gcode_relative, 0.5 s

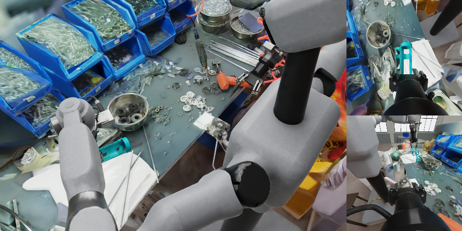R 226 -239 133, 14 81 -57, 99 -17 0, 59. L 468 290 132, 15 -12 -98, -92 34 -18, 52. Camera -71 542 1016, 39 -49 -78, -78 -62 0

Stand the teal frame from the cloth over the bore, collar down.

T1 G91 G1 X0.0 Y0.0 Z0.0 A0.0 B0.0 C0.0 S59.5
T2 G91 G1 X11.0 Y-42.8 Z38.9 A8.0 B-24.6 C-15.0 S19.6
